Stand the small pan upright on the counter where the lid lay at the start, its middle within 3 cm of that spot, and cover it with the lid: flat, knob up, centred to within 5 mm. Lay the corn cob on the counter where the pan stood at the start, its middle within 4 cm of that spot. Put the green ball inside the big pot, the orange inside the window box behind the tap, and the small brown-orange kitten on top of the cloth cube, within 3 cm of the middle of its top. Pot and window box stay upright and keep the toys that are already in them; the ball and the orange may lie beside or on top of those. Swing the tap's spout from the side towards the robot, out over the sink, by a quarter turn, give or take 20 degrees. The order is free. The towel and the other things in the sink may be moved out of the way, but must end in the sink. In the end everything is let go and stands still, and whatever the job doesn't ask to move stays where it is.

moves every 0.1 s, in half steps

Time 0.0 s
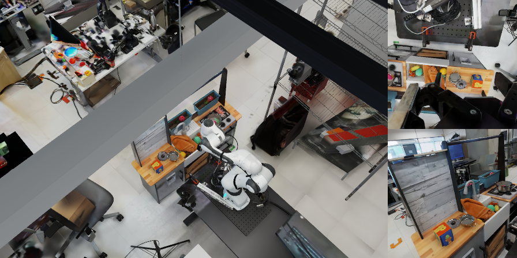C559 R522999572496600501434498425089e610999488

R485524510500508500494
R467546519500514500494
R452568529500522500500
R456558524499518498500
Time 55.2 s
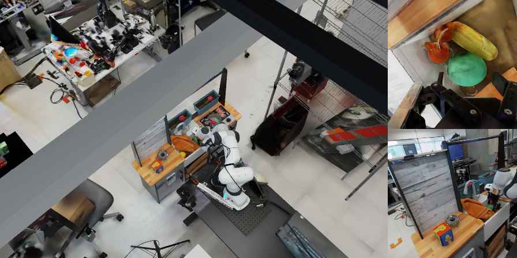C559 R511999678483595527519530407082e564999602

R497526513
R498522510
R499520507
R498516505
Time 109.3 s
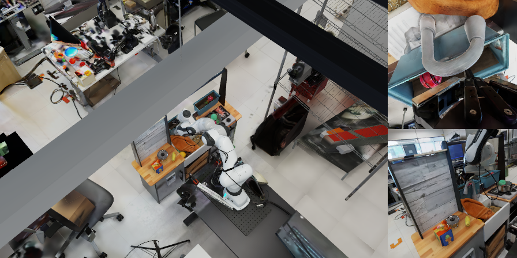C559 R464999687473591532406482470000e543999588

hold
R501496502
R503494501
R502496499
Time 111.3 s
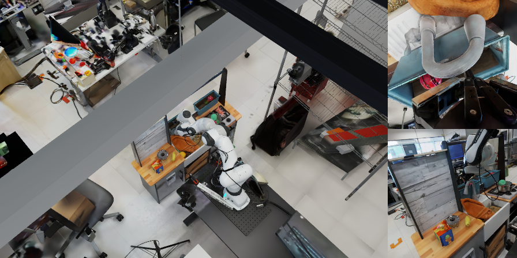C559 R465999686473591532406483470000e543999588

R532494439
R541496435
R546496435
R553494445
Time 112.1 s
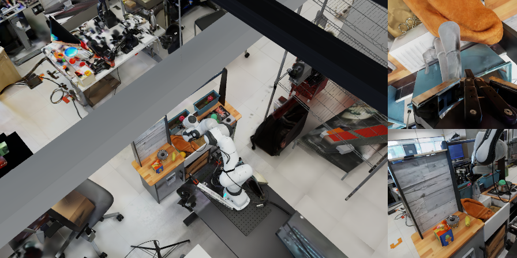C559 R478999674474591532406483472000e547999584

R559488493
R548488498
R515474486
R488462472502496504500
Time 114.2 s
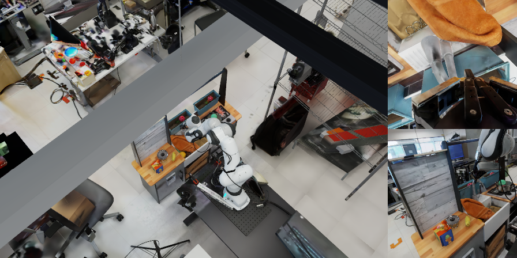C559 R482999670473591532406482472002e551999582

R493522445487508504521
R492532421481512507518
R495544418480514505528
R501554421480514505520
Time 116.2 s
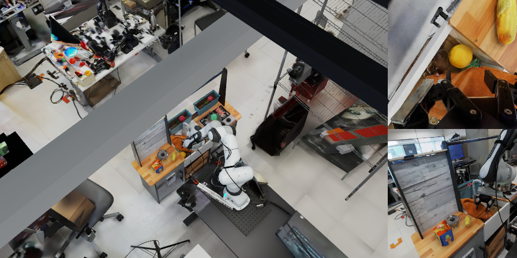C559 R484999641469595493407471523060e555999596

R479564504487508500500
R482558504488506499500
R483552506490506498500
R486546507493506499500
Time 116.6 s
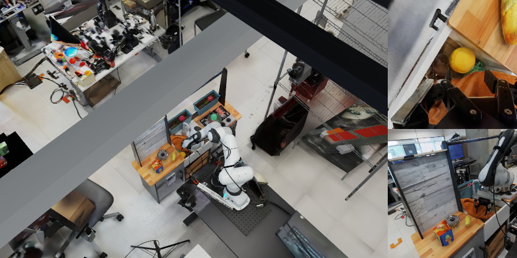C559 R483999641468594490408471527060e555999598

R487542504493504499500
R487540502492504497500
R488538504494504496500
R488538504494504496500
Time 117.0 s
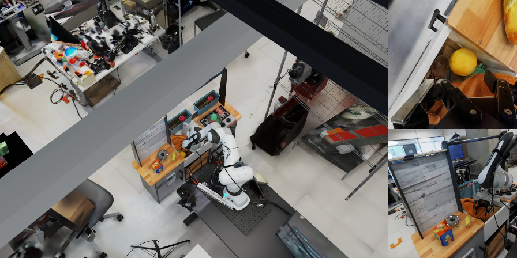C559 R482999640467594489409472529060e554999598

R491532504494502496500
R493528504
R496524506
R496520506
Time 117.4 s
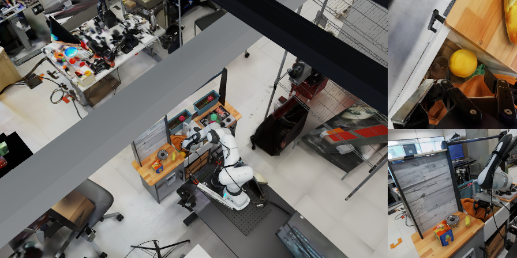C559 R481999641467594488409472530060e554999598

R497520504
R497520504
R497518504
R500514504
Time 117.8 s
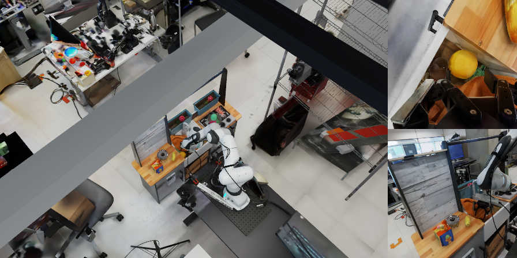C559 R480999641468594486409473531060e553999598

R503510505
R504504503
R504500503
R503496501
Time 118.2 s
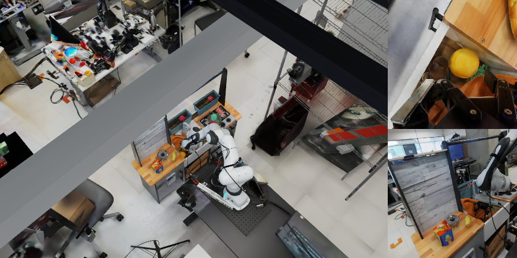C559 R480999641468594486409474531060e552999598

R502496499
R503496496
R503496496
R503496496
R503496496
R503496496
R503496496
R503496496
R503496496
R503496496
R503496496
R503496496
R502496499
hold
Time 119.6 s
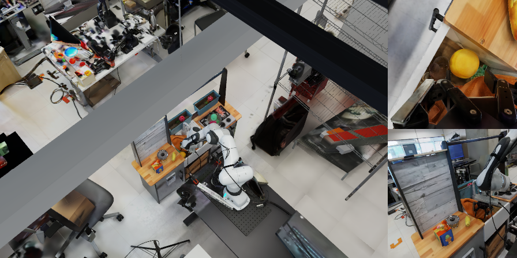C559 R480999641469594486408474531060e552999598

hold
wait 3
R496516497
R491528496501500502500
R489528496
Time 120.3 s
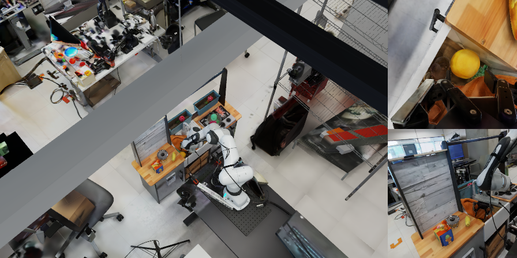C559 R481999640469594486408474531060e552999598

R485536496
R480540501
R478538504
R478540509
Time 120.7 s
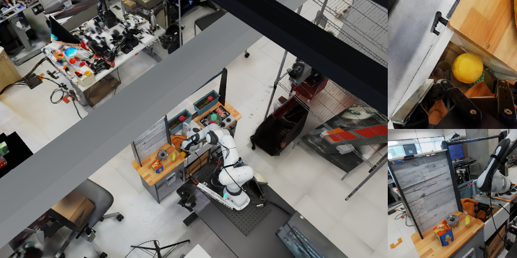C559 R480999639469594485408475531060e552999598

R478544509
R479544511
R480548510
R482550509
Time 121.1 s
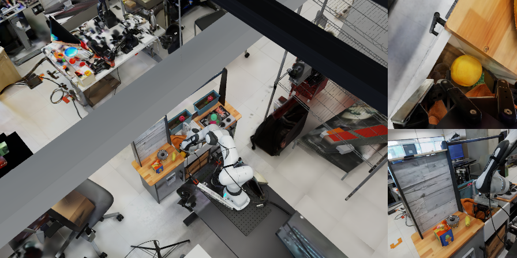C559 R479999638469594485408474530060e551999598

R483550511
R487550513
R486540516506500504500
R487532515
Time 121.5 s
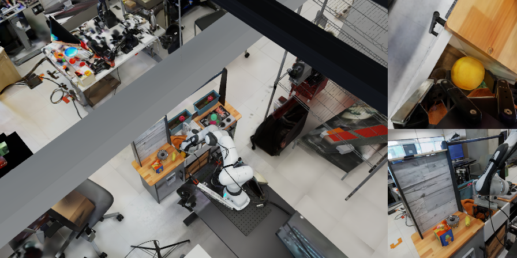C559 R478999638469594485408474531060e550999598

R489530514
R489528514
R489528514
R491526513
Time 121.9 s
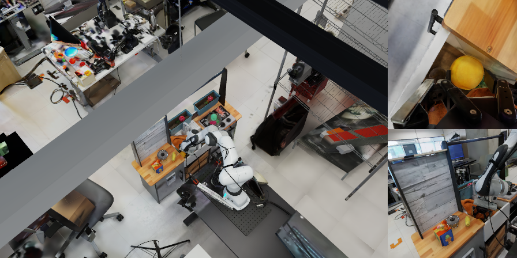C559 R477999639468594486409473531060e550999598

R496524509
R500520504
R502516504
R503514501
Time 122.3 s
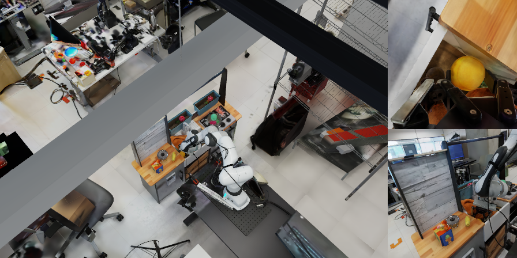C559 R477999639468594487409473531060e550999598

R503514501
R503514501
R503512501
R504516503
R504520507
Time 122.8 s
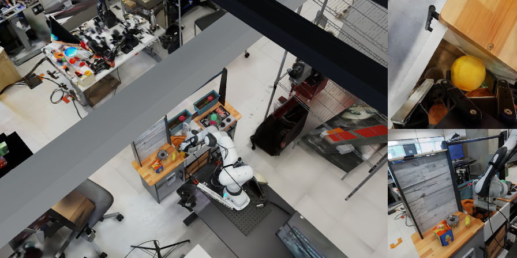C559 R477999640467594487409472530060e549999598

R503518505500500500460
R504516503500498500460
R501510502500498500460
R500508500498498501460
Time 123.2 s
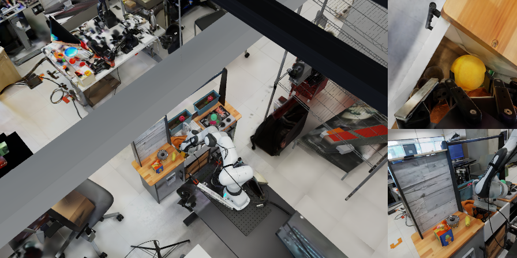C559 R477999640467594487409472530050e550999598

R500508500498498501460
R500506500498498501460
R500506500
R500506500
R506484499
R514460497
R521438496
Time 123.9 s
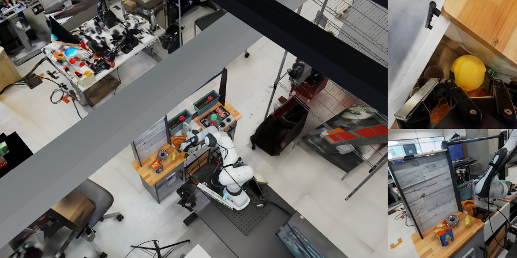C559 R478999641467594488409472530050e550999598

R528416493
R530398489
R530386485
R522406480
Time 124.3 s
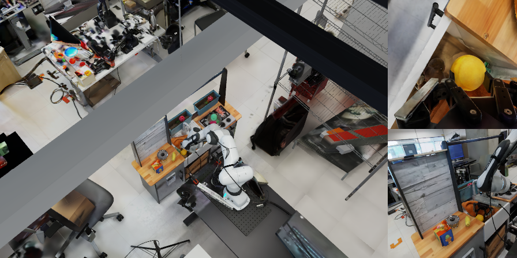C559 R481999643467594488409472530050e553999598

R515430477
R510454475
R505468475
R503474479
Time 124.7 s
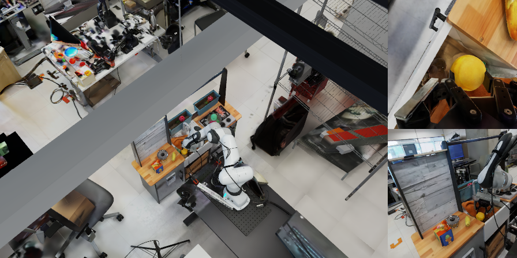C559 R482999641468594487409473530050e554999598

R501476484
R503480492
R501486497
R502494499
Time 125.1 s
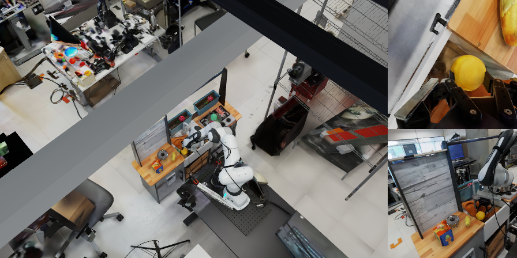C559 R483999640467593487409472530050e555999598

hold
R497506499
R496506502
R496506502
R496506502
R496504502
R496504502
R496504502
R496504502
R497504504
R497504504
R497504504
R496504504
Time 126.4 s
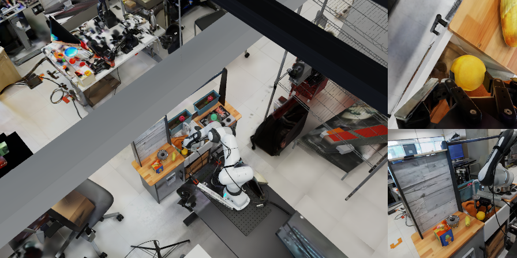C559 R483999639467593486409472530050e555999598

R496502504
R497502504
hold
hold
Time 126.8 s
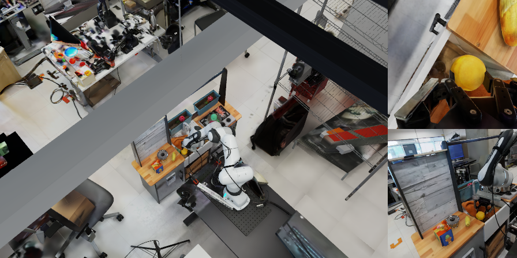C559 R482999640467593486409472530050e555999598

hold
hold
R508454503511488499490
R515410508521476501490
R521368512530466503490
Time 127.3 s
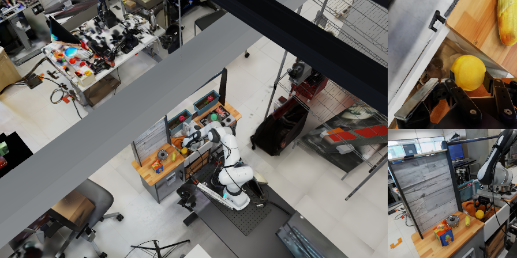C559 R482999642467594489407470523050e556999597

R530338507535460503490
R538328501536458500490
R544330498537456497490
R543338501538456497490
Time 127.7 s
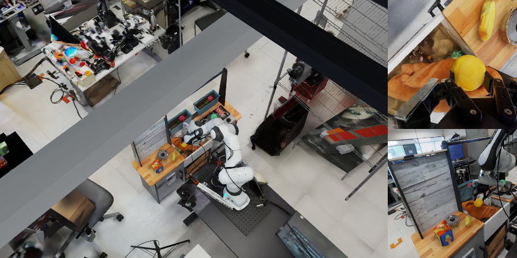C559 R482999647466594498406466498050e559999593

R536346505538456495490
R524356513538456495490
R515364522539456494490
R497382539537458493490
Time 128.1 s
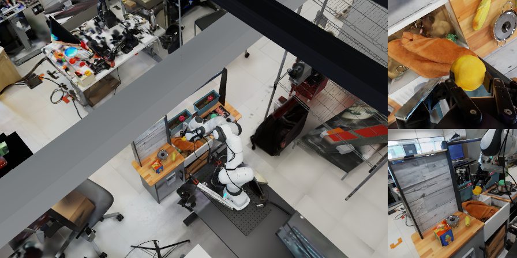C559 R482999652466594508409469473050e562999586

R482400554536458491490
R468436561527466491490
R456466569521474492490
R458490563515482495490
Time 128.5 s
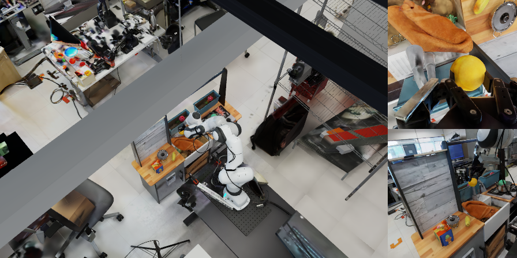C559 R476999661466593515414476455050e561999583

R453508568513484496490
R450520574513486494490
R459522565511488495490
R452522571511490495490
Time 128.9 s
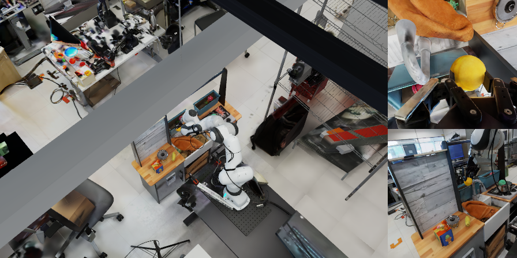C559 R469999669466593517416479449050e556999586

R448522575511490495490
R444520581511490495490
R441522583511490495490
R446532576509492496490
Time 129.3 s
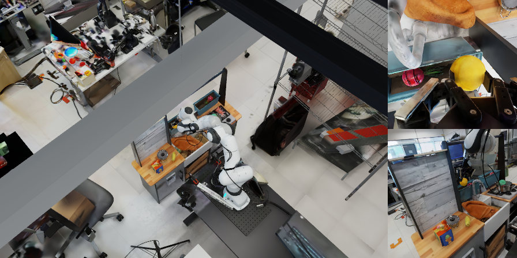C559 R461999677466593517418481446050e551999589

R452540569509496496490
R464552558507498496490
R474560546507498496490
R486548536507498496490
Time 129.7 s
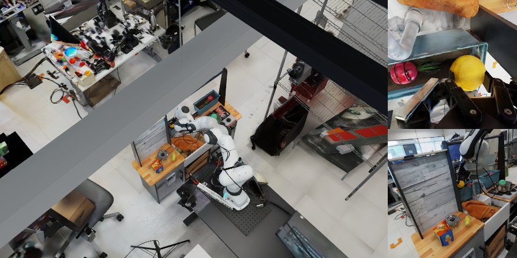C559 R455999682466592518419481445050e546999592

R495544530507498496490
R497538526507498496490
R501528524507498496490
R502526521507498496490
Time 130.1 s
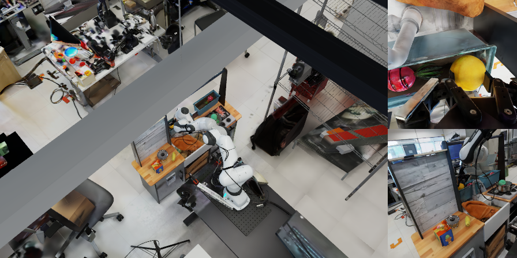C559 R454999684466592518419481445050e545999593

R501524520507498496490
R502524517507498496490
R502516517507498496490
R504516516507498496490
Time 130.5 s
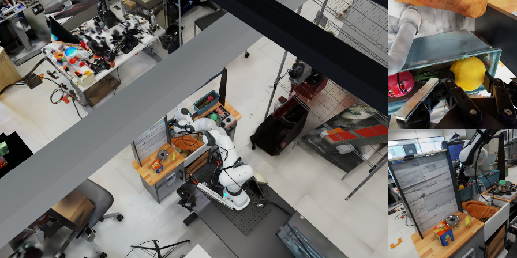C559 R454999684466592517419481444050e544999593

R504516516507498496490
R504516516507500496490
R504514516507500496490
R503514514507500496490
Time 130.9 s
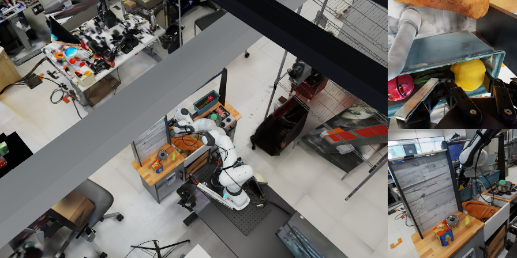C559 R454999684466593517419481444050e544999593

R503510514507498496490
R503506514507498496490
R505502515507500496490
R505502515507500496490
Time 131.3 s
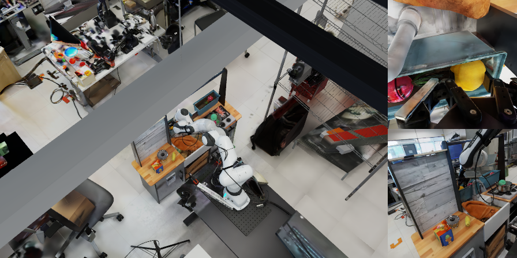C559 R453999684466593517419481444050e543999593

R505502515507500496490
R506502513507500496490
R504502512505500497490
R502500508
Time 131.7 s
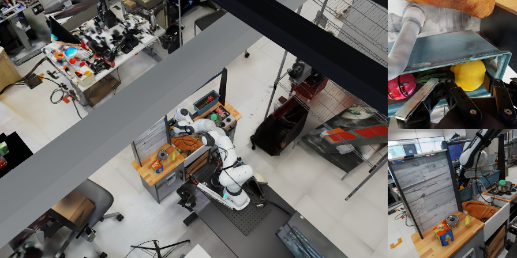C559 R454999686468593519420484443050e543999593

R500500504
hold
hold
hold
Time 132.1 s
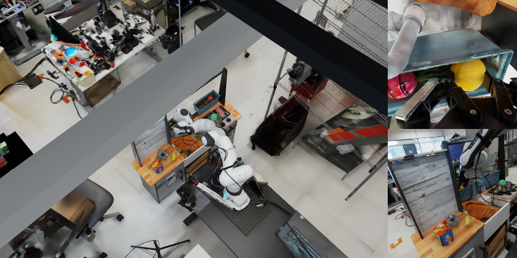C559 R454999686468593520419484443050e543999593

hold
hold
R500500500500500500514
R500498500500500500514
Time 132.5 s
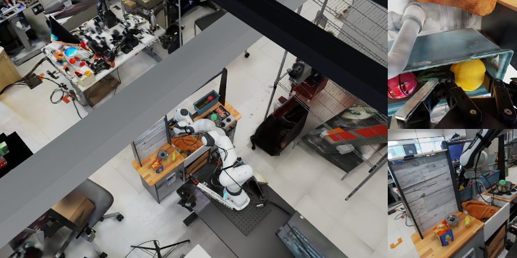C559 R454999686468592520419484444053e543999593

R502500499500500500514
R502500499500500500507
R504474496
R510446493
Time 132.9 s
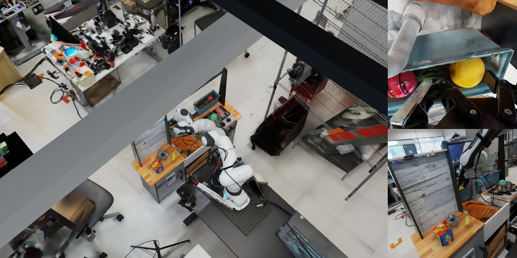C559 R454999687467592521419484444063e543999593

R523422479
R538406463
R558416438
R574432414
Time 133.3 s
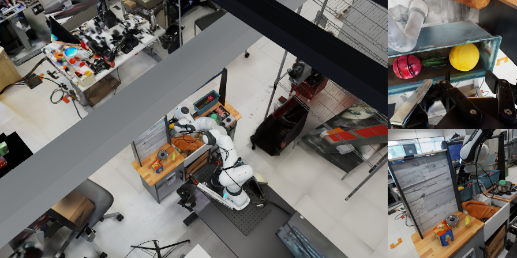C559 R456999686467592523419485444063e546999592

R579450403495498498500
R578454392495498498500
R578452387
R574450387496498497500
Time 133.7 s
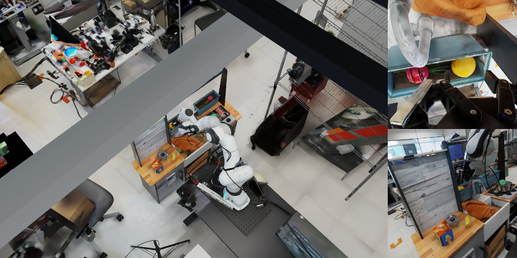C559 R465999677467592523419486443063e551999588

R571444387
R571440387498496496500
R569440387
R570438389
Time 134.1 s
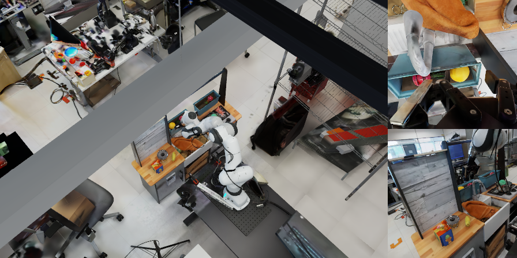C559 R472999666468592524420487442063e556999582

R570438389499498498500
R569440392501498497500
R569440392
R569440392502496495500
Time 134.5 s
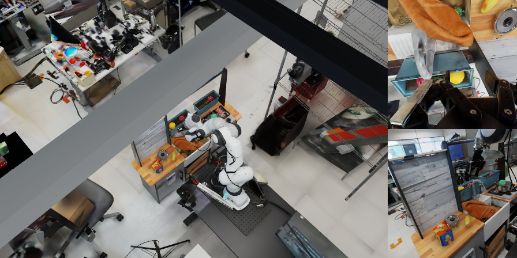C559 R478999655468591525420488441063e560999573

R569442396502496495500
R573442399504496494500
R574444401505494493500
R574448405507494492500
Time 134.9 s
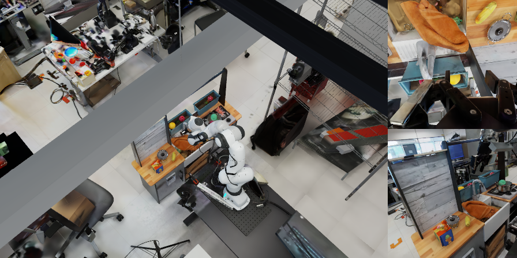C559 R485999645468591526420490440063e564999563

R563462424507494492500
R558468433507494492500
R554474442507492492500
R550478448507492492500
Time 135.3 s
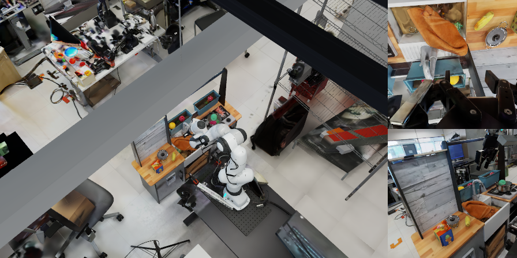C559 R490999637470591528421493439063e566999553

R548482454507494492500
R544486458507494492500
R539488463505494493500
R534490465505494493500
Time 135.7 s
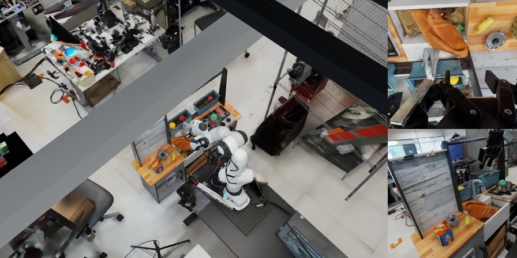C559 R493999634470591530422495437063e567999546

R533490468505496493500
R534492470505496493500
R533492472505496493500
R529496477504496494500
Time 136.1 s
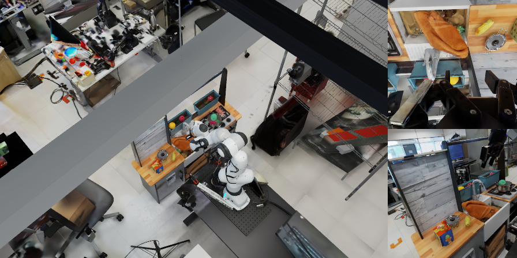C559 R495999631471590531423497437063e567999542

R526498480504496494500
R522500482502496495500
R522502485
R520504486
